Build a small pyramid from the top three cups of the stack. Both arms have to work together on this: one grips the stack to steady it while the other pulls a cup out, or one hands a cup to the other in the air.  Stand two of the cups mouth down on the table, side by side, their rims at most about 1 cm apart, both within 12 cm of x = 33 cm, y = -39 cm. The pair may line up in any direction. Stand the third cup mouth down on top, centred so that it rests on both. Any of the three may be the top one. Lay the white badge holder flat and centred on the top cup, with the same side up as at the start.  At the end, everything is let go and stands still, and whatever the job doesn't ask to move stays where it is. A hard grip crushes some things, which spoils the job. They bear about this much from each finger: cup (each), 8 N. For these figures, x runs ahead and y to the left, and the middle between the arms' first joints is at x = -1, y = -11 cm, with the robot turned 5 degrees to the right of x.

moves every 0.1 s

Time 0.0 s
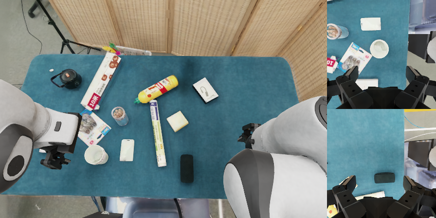C568 R556642269499600499491499400085e546557151 L430644278499600497494497400085e422556162

L500509500500499500460
L500518500501498500460
L500543500502496500460
L501567499502494500460
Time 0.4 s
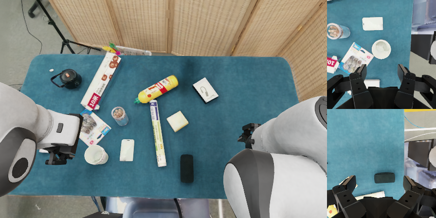C568 R556642269499600499491499400085e546557151 L430649279500600500495500400050e422556163

L501585497501494500463
L501593495499495500476
L501578496498496500489
L501560497497497500500
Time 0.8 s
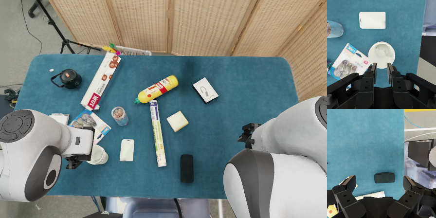C568 R556642269499600499491499400085e546557151 L430672278499600502498502400020e422552172

L501536499497497500500
L501519501498497500500
L501508501
L501504501
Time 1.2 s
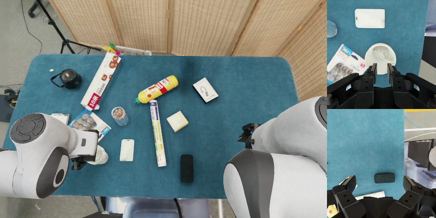C568 R556642269499600499491499400085e546557151 L430678277499600500498500400020e423550179

L500503501
L500503501
L500503501
L500503501
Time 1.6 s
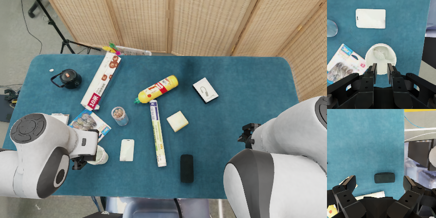C568 R556642269499600499491499400085e546557151 L430678277499600500500500400020e423550179

L500503500
L500502500
hold
hold
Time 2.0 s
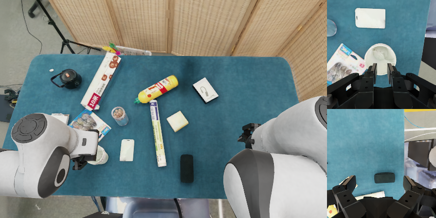C568 R556642269499600499491499400085e546557151 L430679277499600500501500400020e424550180

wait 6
L500504500
L501508501
L502516502
L503523502
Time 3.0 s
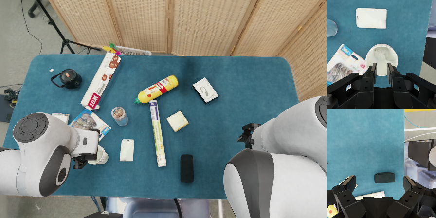C568 R556642269499600499491499400085e546557151 L431680278499600500501500400020e424550182

L503525501
L503524499
L502518498
L501512497
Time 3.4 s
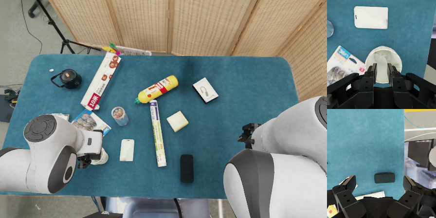C568 R556642269499600499491499400085e546557151 L431687279499600499500499400020e424548190

L501507497
L501504498
L501502498
L501502498
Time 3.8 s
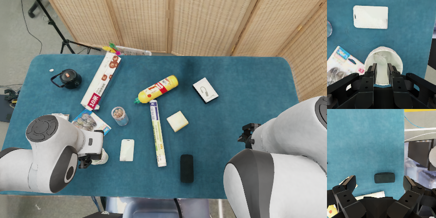C568 R556642269499600499491499400085e546557151 L431688279499600499501499400020e424548192

L501502497
L501502497
L501502497
L501502497
L500501497
hold
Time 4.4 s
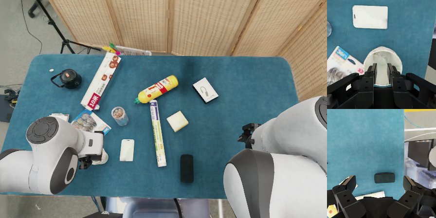C568 R556642269499600499491499400085e546557151 L431688279499600499501499400020e424548192

hold
hold
hold
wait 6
L501499500501501500524
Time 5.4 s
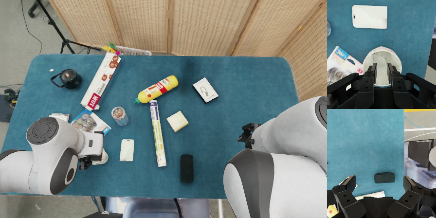C568 R556642269499600499491499400085e546557151 L431688278499600499501499400020e424548192

L501499500501501500524
L501499500500501500524
L501499499500500500513
hold
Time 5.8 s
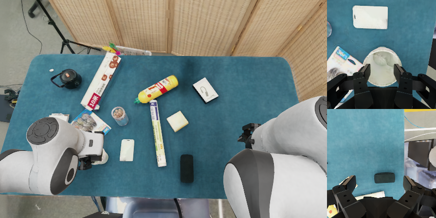C568 R556642269499600499491499400085e546557151 L431688279499600500500500400044e424548192

hold
hold
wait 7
L500497500
L500495501
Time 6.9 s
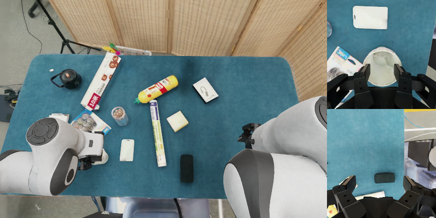C568 R556642269499600499491499400085e546557151 L432688278499600500501500400044e424548190

L500487501
L500480502
L500471503
L500464505
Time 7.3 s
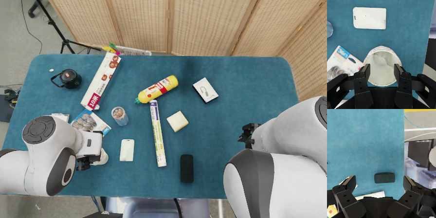C568 R556642269499600499491499400085e546557151 L431683278499600499501499400044e424549185

L500452505
L500443505
L502434505
L504428505501501499500
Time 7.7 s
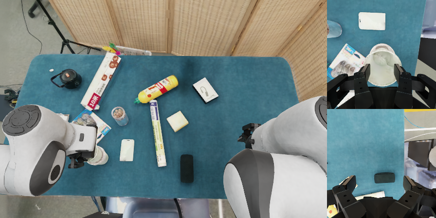C568 R556642269499600499491499400085e546557151 L432671278499600499501499400044e423552174

L523435508501501495500
L541443513501500491500
L563463518500500488500
L576479522499500486500
